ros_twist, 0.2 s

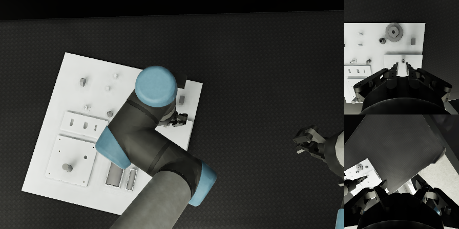R 331 -244 318, 0 2 -100, -67 -74 -1, 85. L 483 53 72, 0 0 -100, -28 -96 -1, 23. Camera 246 34 1099, 24 -1 -97, -5 -100 0

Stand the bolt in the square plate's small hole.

right_twist: {linear: {x: 0.000, y: 0.000, z: 0.000}, angular: {x: 0.00, y: 0.00, z: 0.00}}
right_gripper: {position: 0.085}
left_twist: {linear: {x: -0.001, y: 0.004, z: -0.003}, angular: {x: 0.00, y: 0.00, z: 0.00}}
left_gripper: {position: 0.023}
